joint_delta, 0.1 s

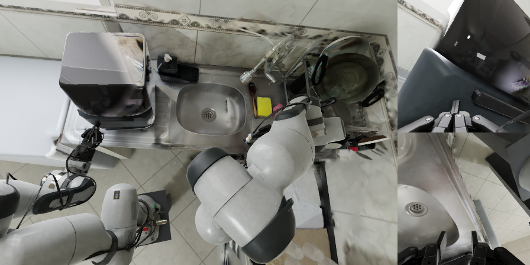R joints -92 -31 36 -157 40 98 43, 232 -358 199, 14 54 -83, -84 51 19, 40. L joints 82 23 -24 -154 -93 96 147, 424 340 171, 89 -45 7, -43 -77 48, 0. Camera 97 -13 1014, 25 -12 -96, -16 -98 8

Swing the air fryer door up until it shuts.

R500500500500500500500499 L519486517492534480493500
